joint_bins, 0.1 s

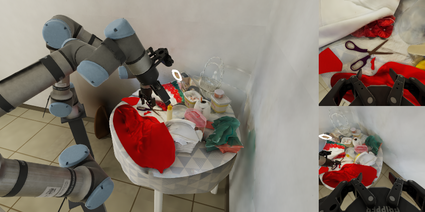R joints -71 -53 -112 -78 82 15, 370 -358 410, 47 2 -88, 3 -100 -1, 87. L joints -103 -104 -115 -51 90 -28, 463 59 59, 0 0 -100, 25 -97 0, 87. Camera 95 -903 820, 35 73 -59, 90 -43 0

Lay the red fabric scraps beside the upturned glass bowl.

128 128 128 128 128 128 254 128 128 128 128 128 128 254
